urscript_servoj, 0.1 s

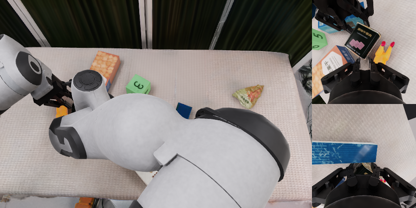R joints 42 34 4 -115 19 156 122, 434 208 30, -2 21 -98, -65 74 18, 53. L joints 15 28 -4 -121 -23 135 133, 521 294 33, -13 -35 -93, -54 81 -23, 24. Camera 168 -22 837, 39 -1 -92, -1 -100 0
servoj([0.7268, 0.5960, 0.0646, -2.0095, 0.3336, 2.7188, 2.1285]) # right
rq_move(95) # right
servoj([0.2653, 0.4950, -0.0760, -2.1114, -0.4080, 2.3524, 2.3281]) # left
rq_move(184) # left

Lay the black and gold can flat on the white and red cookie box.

servoj([0.7351, 0.6177, 0.0536, -1.9524, 0.3265, 2.7175, 2.1419]) # right
rq_move(96) # right
servoj([0.2581, 0.4550, -0.0836, -2.1600, -0.4115, 2.3399, 2.3215]) # left
rq_move(186) # left
